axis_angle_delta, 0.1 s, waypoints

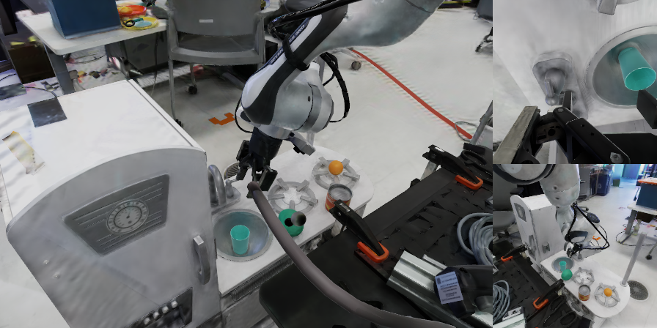R 651 130 86, 5 39 -92, -99 17 2, 70. Camera 124 463 685, 65 -41 -64, -54 -84 0

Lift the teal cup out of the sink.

position: -5.8 2.0 -2.8; rotation: 0.74 -0.29 0.60 5.9; gripper: 7.8
